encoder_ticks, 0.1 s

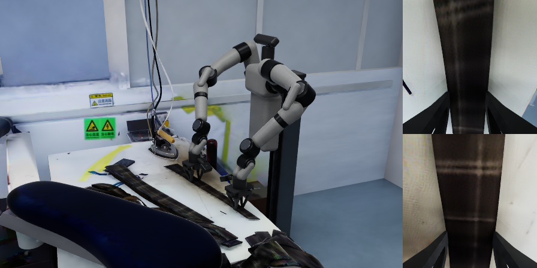R joints -70 -13 -109 -60 40 38 -34, 385 91 18, 0 0 -100, 96 28 0, 46. L joints -38 81 -71 -105 1 22 -40, 299 385 18, -1 -1 -100, -98 -21 1, 37. Camera 918 1636 837, -32 -88 -34, -94 34 0
1251,1897,811,1367,2501,2477,1663,46,1610,2970,1243,854,2064,2304,1590,37

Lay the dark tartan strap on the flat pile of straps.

1186,1924,830,1350,2500,2452,1652,1,1563,2979,1248,822,2072,2336,1580,0
